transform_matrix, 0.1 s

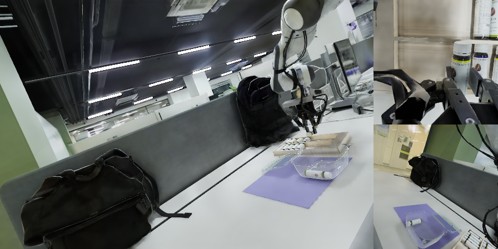R 558 -370 63, -1 21 -98, 100 8 0, 23. Camera 60 579 377, 86 -51 -5, -49 -79 -38
matrix: -0.080 0.997 -0.015 0.558 0.974 0.082 0.211 -0.370 0.212 0.003 -0.977 0.063; gripper: 0.023

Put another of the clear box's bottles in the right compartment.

matrix: -0.079 0.997 -0.015 0.557 0.974 0.081 0.212 -0.368 0.213 0.003 -0.977 0.048; gripper: 0.000
